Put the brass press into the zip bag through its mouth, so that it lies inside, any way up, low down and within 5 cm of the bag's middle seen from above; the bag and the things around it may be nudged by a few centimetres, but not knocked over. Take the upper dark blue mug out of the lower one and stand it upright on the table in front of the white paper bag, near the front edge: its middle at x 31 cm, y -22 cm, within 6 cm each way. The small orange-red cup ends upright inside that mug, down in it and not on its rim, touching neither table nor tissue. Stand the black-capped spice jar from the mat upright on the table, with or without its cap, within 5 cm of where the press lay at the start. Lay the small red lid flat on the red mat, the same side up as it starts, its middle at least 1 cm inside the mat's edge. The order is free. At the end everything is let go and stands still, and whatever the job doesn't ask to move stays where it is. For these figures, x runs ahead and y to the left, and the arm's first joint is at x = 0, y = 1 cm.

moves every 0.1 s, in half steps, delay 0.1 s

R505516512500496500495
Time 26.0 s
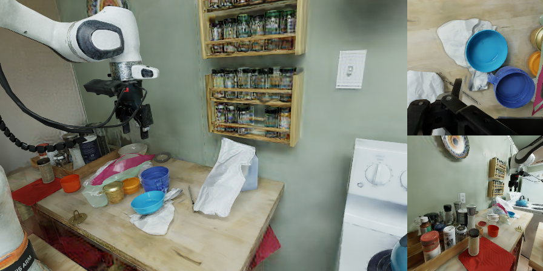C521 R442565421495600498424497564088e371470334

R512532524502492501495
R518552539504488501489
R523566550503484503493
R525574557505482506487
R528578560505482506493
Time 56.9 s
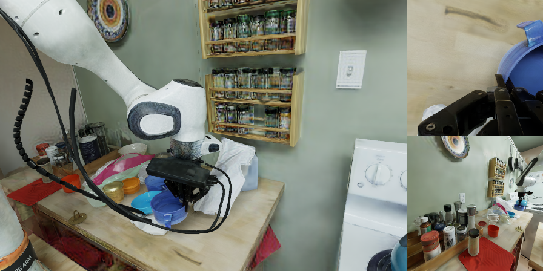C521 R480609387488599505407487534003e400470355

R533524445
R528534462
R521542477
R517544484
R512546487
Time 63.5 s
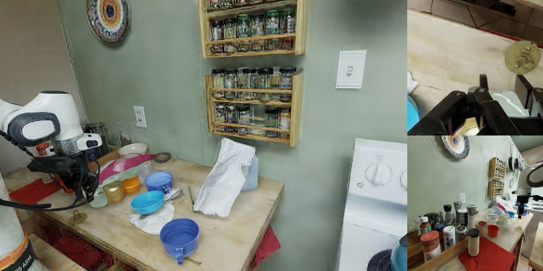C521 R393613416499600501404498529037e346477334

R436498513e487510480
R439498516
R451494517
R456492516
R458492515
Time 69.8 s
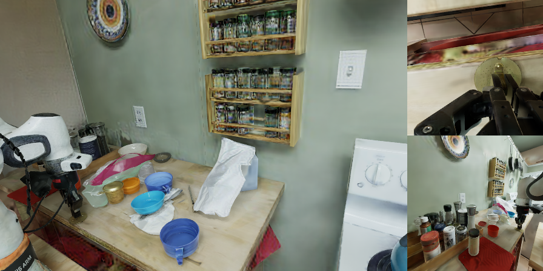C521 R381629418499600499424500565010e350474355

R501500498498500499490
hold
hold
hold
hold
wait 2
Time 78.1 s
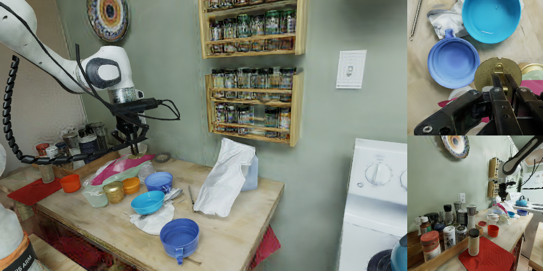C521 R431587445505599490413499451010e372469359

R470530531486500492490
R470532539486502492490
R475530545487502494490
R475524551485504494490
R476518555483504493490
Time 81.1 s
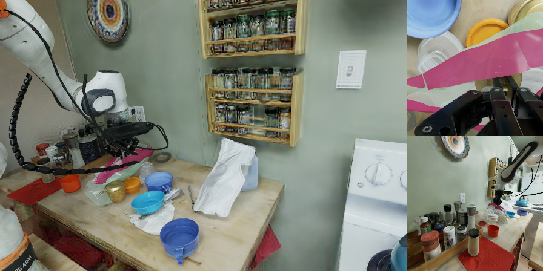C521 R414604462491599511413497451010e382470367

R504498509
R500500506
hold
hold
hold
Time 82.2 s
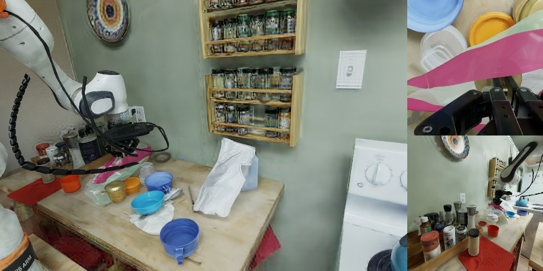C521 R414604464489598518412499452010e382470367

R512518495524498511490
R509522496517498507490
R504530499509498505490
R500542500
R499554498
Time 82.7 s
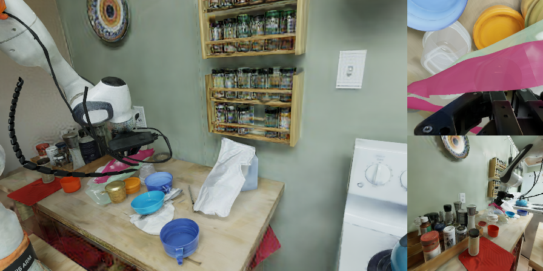C521 R415605464484593532412501452010e384470367

R498562493
R497556495496498505490
R494544498491498502490
R494532500488498499490
R494526498483500495490
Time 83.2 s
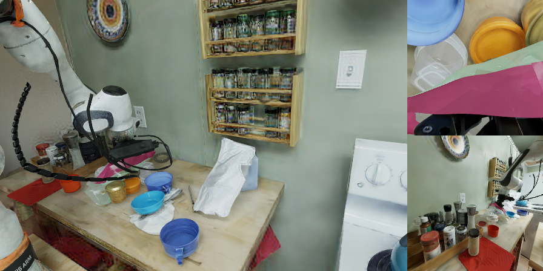C521 R415613461484594530413501451010e389471370

R494520500487500496490
R494520498487502496490
R495522494485502494490
R496524493485502494490
R495522494488502497490
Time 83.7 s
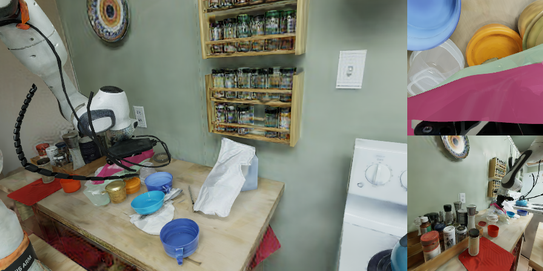C521 R415615460488597522413501451010e391471371

R497518497492502500490
R500514500
R502512501
R500512500
R499512502
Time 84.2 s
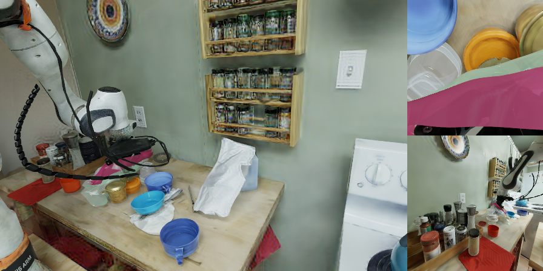C521 R414616460490598519413501451010e391472371

R499510502
R499506504
R500502506
R500500506
R499500504
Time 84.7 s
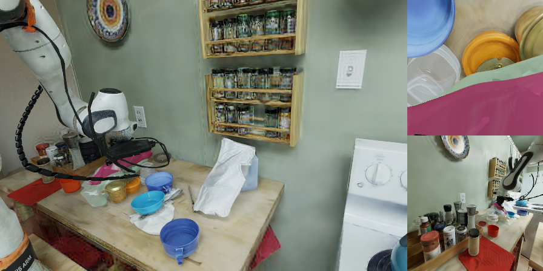C521 R414617460490598517413500451010e393472372

hold
hold
hold
hold
R500498500500500500518
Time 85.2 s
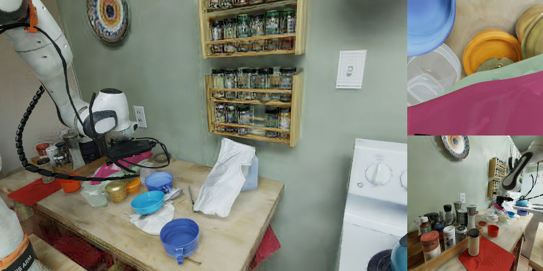C521 R414617460489598518413499451010e394472372

R500498500500500500518
R501498498500500500518
R501498498500500500509
hold
hold
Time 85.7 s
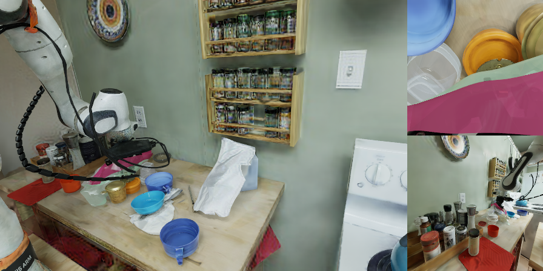C521 R414617460489598518413499451029e393472372

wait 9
R504478495
R505456491
R508424486
R511400482
R514384479
R516378473
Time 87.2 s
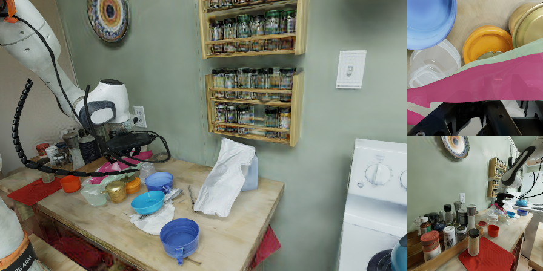C521 R414606459487598517412497452029e382470365

R518378472
R517380470
R494400477497506495500
R468418487493512494500
R440452497490520493500
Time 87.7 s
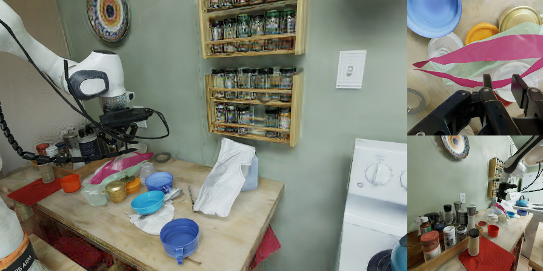C521 R415585455489598516412498453029e365470354

R422476504486526492500
R414492509484528491500
R416498511482530491500e475508493
R421500513482530491500e484506499
R425500514482530491500
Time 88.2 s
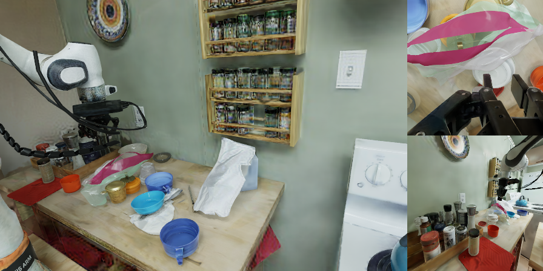C521 R397581456494599509406497467029e355472349

R425502516482530491500
R424502518482530489500
R424504520488532490500
R425506522492534493500
R429508521495536494500
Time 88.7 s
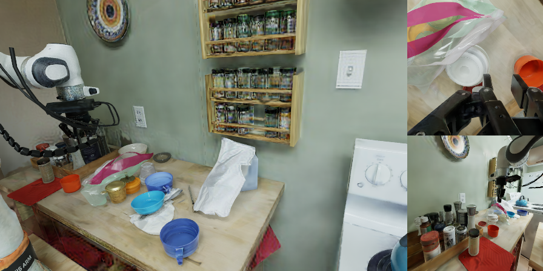C521 R379582458498600501401498485029e352473349

R429508523497536497500
R426510524499536498500e501500517
R421510527500538500500
R418514532500538500500
R416516540501536502500
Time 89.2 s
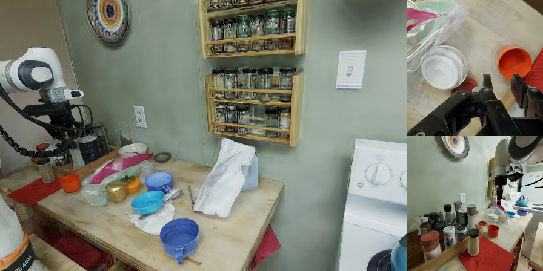C521 R364584460501600499400501506029e349474351

R415518548501534502500
R417518555503534503500
R420520562503530503512
R420518566503526505511
R423516571505522504520e526500574
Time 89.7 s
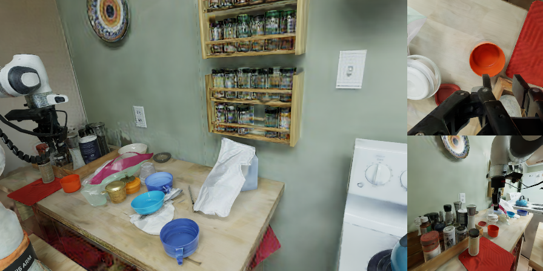C521 R347589465501600497403502525040e347476357

R426512576505518504512
R425510578505516504521
R427506581505516504512
R426506583508518502520
R430508582506518500512
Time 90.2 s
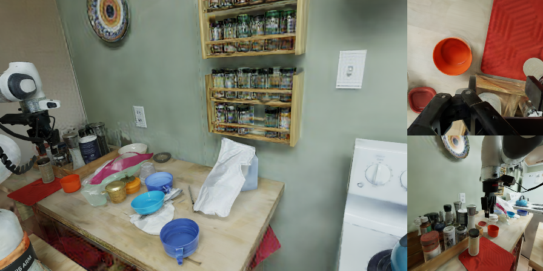C521 R334593473499600497406500533060e346478366

R451506567505514497510
R459508563506512495512
R464506560506510495510
R462502560505510497510
R465498556505510497500
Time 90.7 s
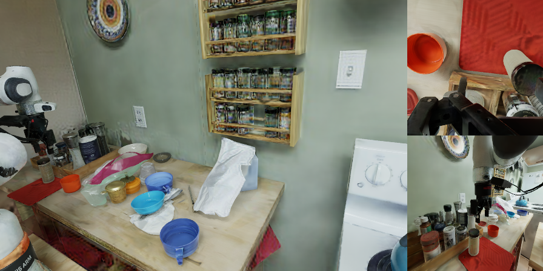C521 R324597481499600497408500539082e338485372

R475494551504508499500
R478492548506508500507
R481490544506508500507
R479488544506508500505
R477488543506506502500
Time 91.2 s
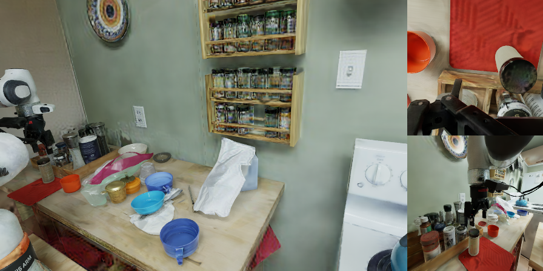C521 R321599484500600497409501541088e334489375

R477488543506506502500
R477488543506506502500
R482486541506506502500
R485484537506506502500
R490482535506506502500
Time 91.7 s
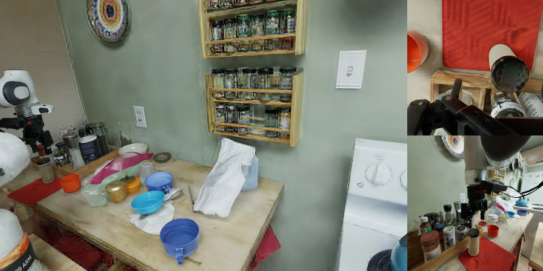C521 R319600485500600497409501542088e332491376

R491482533506504502500
R491480531506504502500
R491480531506504502500
R492484527
R495490517
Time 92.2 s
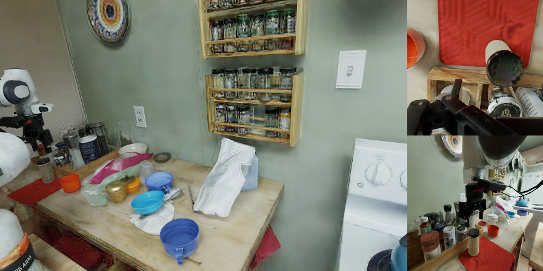C521 R318599488500600499410500544088e332491377

R498496508
hold
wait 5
R492512491
R482524482
R484548483
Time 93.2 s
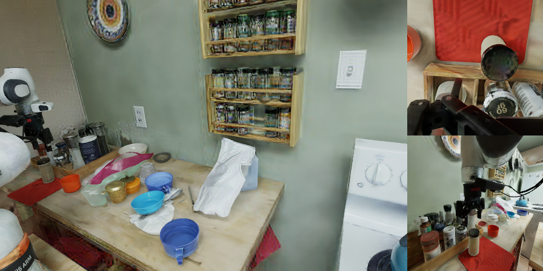C521 R317598489500600500410500544088e332492378

R489564487
R499556496
R506556502
R507548504
R507544504
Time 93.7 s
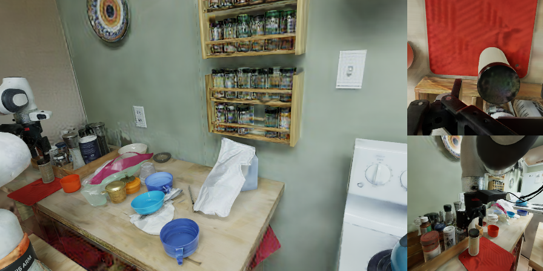C521 R315607487500600498411501545088e329495379

R507538504
R505532504
R505526504504496501500
R505524504504496501500
R505522506503496503500
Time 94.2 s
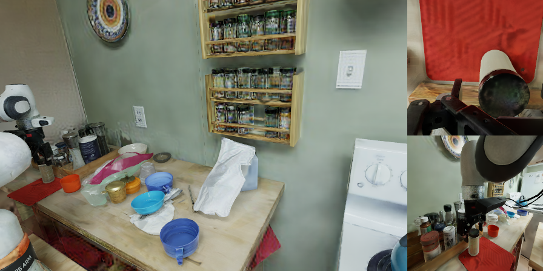C521 R315613487501600498411502546088e327498380

R503522505505496504500
R505520506505496504500
R503514505506494502500
R503510505506494502500
R503504503506494502500
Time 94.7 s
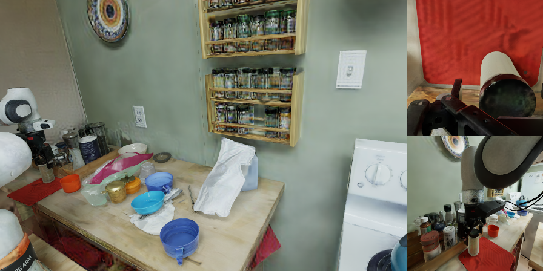C521 R315617487501600498411502546088e326499381

R503502503503496503500
R503502503503496503500
R503502503503496503500
R503502503
hold
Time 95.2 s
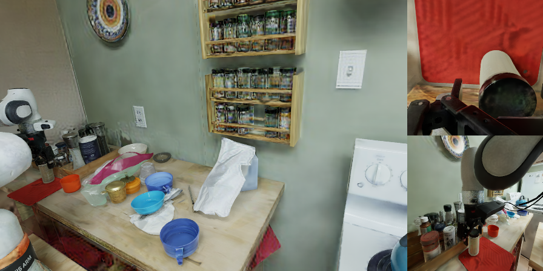C521 R315617488500600499411501545088e326500382

hold
R499498498
R499496498
R499496498
R499496498
R499496498500500500460
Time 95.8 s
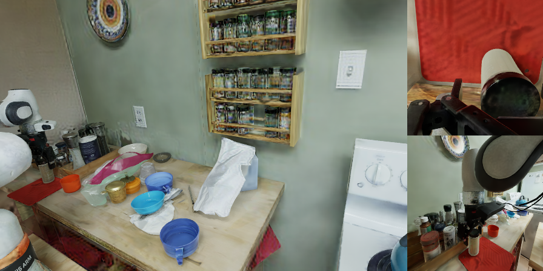C521 R316618488500600499410500544088e326500382

R499496498500500500460
R499496496500500500460
R499498496500500500460
R499498496500500500460
R501500498500500500460
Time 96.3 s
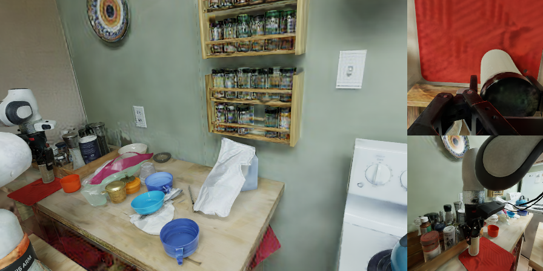C521 R315617488499600499410500544053e326499381

R501500498501500498460
R500500500501500498460
R500500500501500498460
hold
hold
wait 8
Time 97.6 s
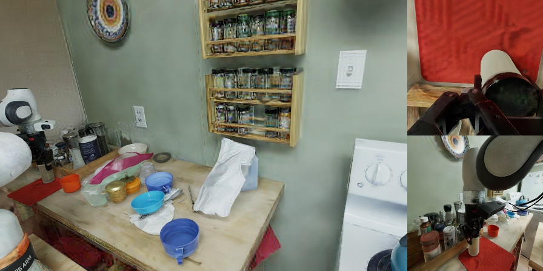C521 R315617487500600500410500544048e327498381

R502478501
R502458501
R502424499
R503396497
R514388481497498503490
R524390467494496505490
R541420445494492507490
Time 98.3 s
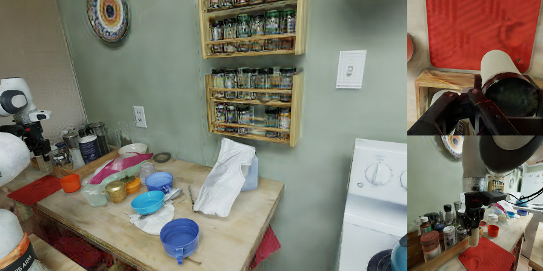C521 R316605488502600502410501543048e329494376

R554450428494490507490
R562474416494486507490e566432446
R565488413494484507490e570436445
R564492414496482505490
R564494416498480506490
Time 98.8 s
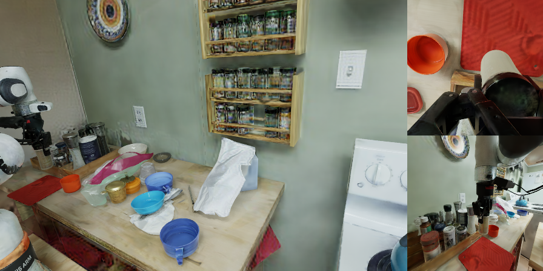C521 R328596475503600500407502538048e339482366

R561494418498480508490
R559496419498480508490
R558500421497480510490
R560502424498480508490
R562504429498482506490
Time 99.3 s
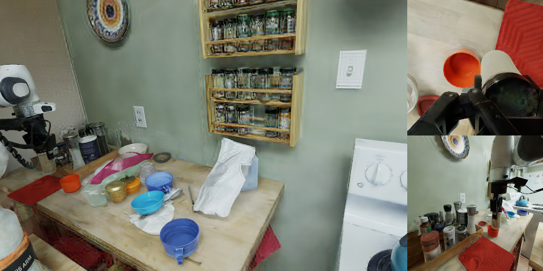C521 R340595461501600499404501529048e349475356

R568502432501482502490
R568498436504488501490
R574494440506492500490
R577490441507496498490
R578486439507498498490
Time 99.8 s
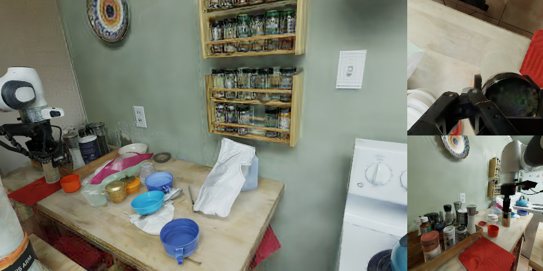C521 R352597448498600497403499522048e352473346

R580486438507498498490
R579486435505498497490
R578486433
R576486432
R576486432e474532417
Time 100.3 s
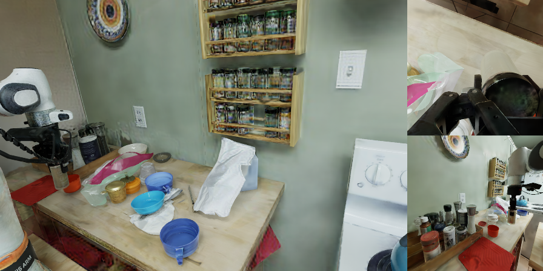C521 R366597437500600498403500523048e349476334

R576488432e475532420
R571494433
R571502435
R554522449
R540540462
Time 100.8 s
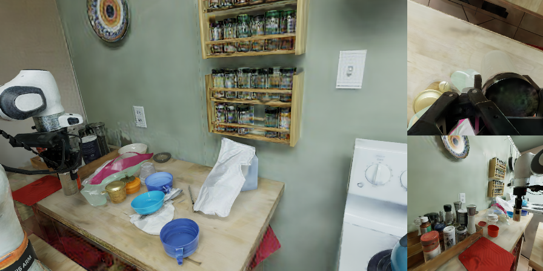C521 R379599426500600498403501523048e347478327

R522554481506496502490
R510558495506496502490
R499554502
R496548507
R495540509
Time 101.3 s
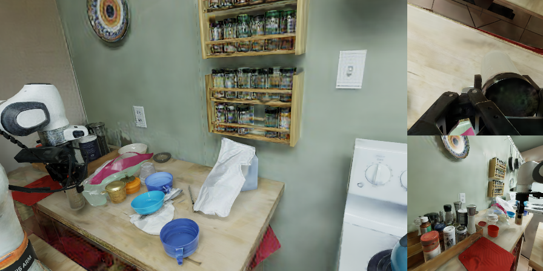C521 R383609421502600499402502522048e349477330

R497534510
R499528510
R503524511e498494541
R504520509e495496538
R505518510
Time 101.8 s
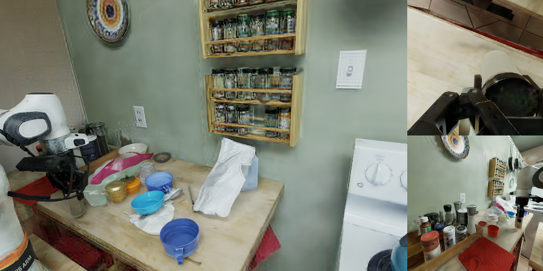C521 R382615421501600499402501521048e353474336

R505518512
R505514512
R505508510
R505504510
R507500512
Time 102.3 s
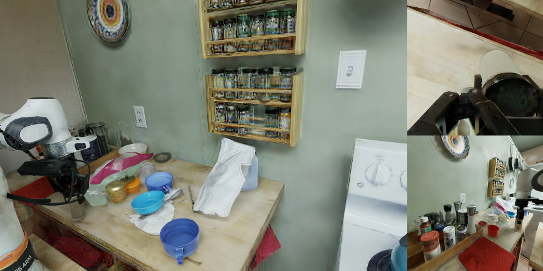C521 R382618421501600498402501521048e354473341

R507498512
R507496512
R505496510
R504496509
R500496508
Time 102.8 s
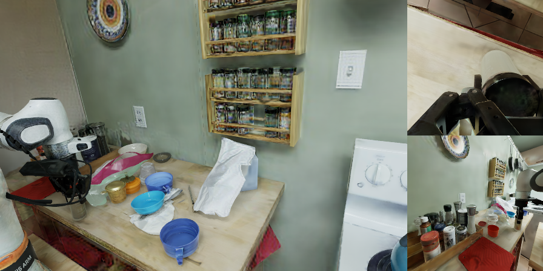C521 R383618422500600499402500521048e353473342

R498496506
R497498503
hold
hold
hold
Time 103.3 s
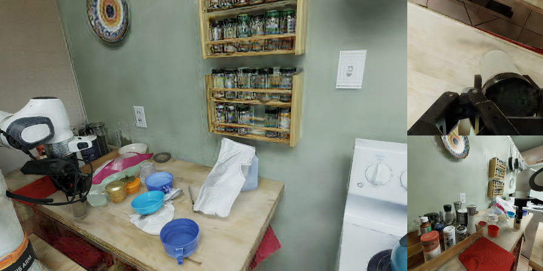C521 R383617423500600500402500521048e353473342

R501500498500502500532
R501500498500502500532
R501500498500502500532
R501500498498500499524
R501500498498500499515
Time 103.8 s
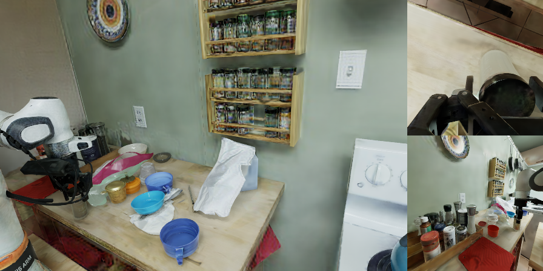C521 R383617423500600500402500521074e353473342

R501500498498500499507
hold
hold
hold
hold
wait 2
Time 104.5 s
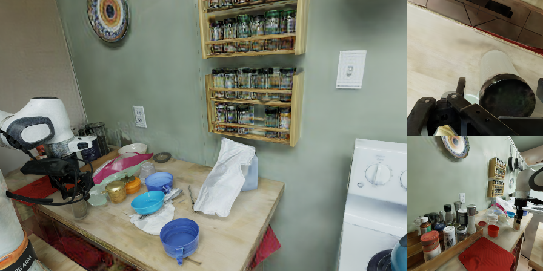C521 R383617423500600500402500521080e353473342

hold
hold
hold
hold
hold
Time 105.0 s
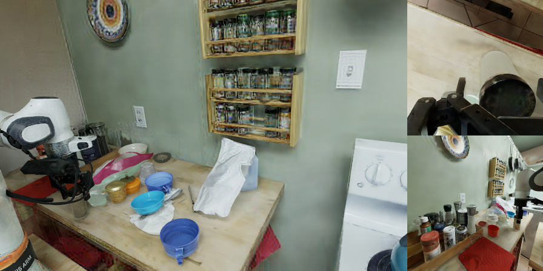C521 R383617423500600499402500521080e353473342

R500478500
R500458500
R501422502
R503392503
R495394524505498497500
